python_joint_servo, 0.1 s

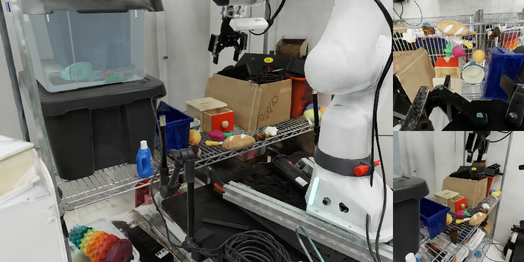R joints 2 1 -12 -125 2 138 -11, 582 -89 347, 21 0 -98, -1 100 0, 88. Camera -428 650 569, 80 -48 -37, -52 -85 -1
arm.servo_j([0.041, 0.012, -0.204, -2.184, 0.039, 2.412, -0.196])
arm.gripper.move(0.088)

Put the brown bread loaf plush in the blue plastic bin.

arm.servo_j([0.047, 0.055, -0.198, -2.131, 0.055, 2.425, -0.176])
